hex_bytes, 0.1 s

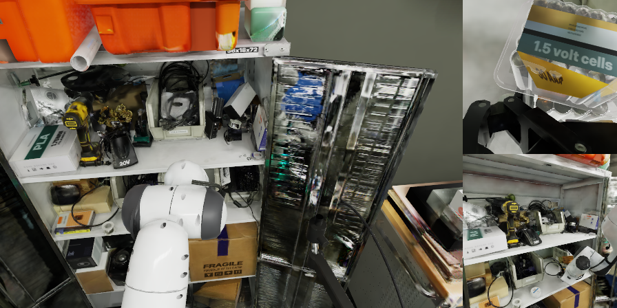R -121 988 889, 26 70 67, 94 -3 -33, 83. Camera 1011, 0 61 79, 100 0 0

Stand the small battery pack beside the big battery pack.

7B07FC79D800800800000
